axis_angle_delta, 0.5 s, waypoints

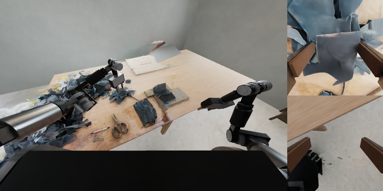R 479 -478 102, 24 1 -97, -2 -100 -2, 74. L 741 249 70, 0 0 -100, 82 -57 0, 63. Base. Camera 135 1 656, 67 0 -75, 0 -100 0

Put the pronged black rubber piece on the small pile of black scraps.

right position: 0.0 0.0 0.0
left position: 0.3 0.1 -0.2; rotation: -0.01 0.05 -1.00 0.1; gripper: 2.3
base: 0.0 0.0 0.0
